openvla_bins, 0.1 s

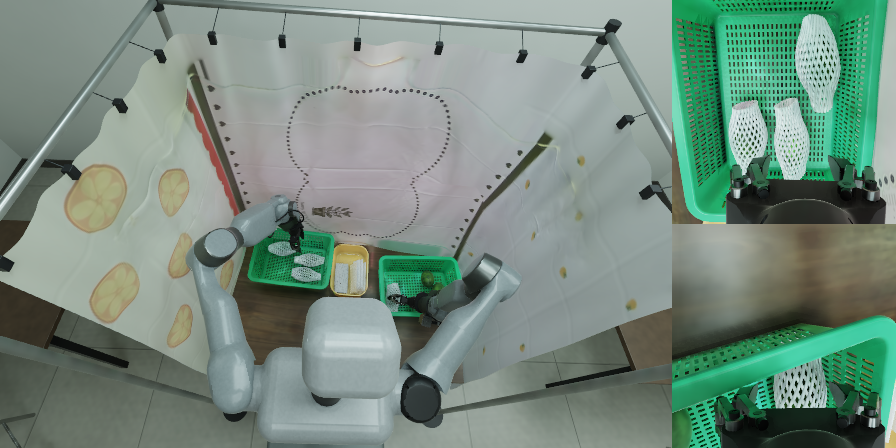R 261 326 1477, -37 12 92, -90 -30 -32, 81. L -148 90 1474, 15 52 84, 11 -85 51, 68. Camera 1468, 2 -52 -85

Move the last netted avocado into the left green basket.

128 128 128 128 128 128 235 128 128 128 128 128 128 195
